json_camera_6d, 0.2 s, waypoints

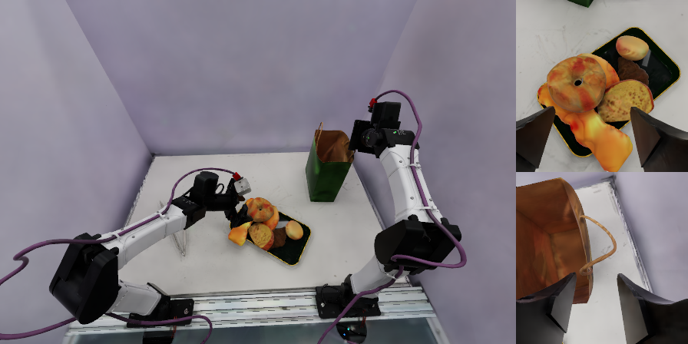R 373 -94 738, 24 -21 95, 96 19 -20, 51. L -42 133 743, 83 7 55, 36 68 -64, 86. Camera 819, 0 -65 -76
{"right": {"position": [0.373, -0.094, 0.738], "rotation": [0.140, -0.960, -0.244, 0.961, 0.192, -0.201], "gripper": 0.051}, "left": {"position": [-0.042, 0.133, 0.743], "rotation": [0.418, -0.729, -0.543, 0.361, 0.681, -0.637], "gripper": 0.086}}

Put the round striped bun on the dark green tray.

{"right": {"position": [0.368, -0.095, 0.712], "rotation": [0.131, -0.960, -0.249, 0.966, 0.180, -0.185], "gripper": 0.052}, "left": {"position": [-0.080, 0.117, 0.733], "rotation": [0.319, -0.713, -0.625, 0.339, 0.701, -0.627], "gripper": 0.087}}
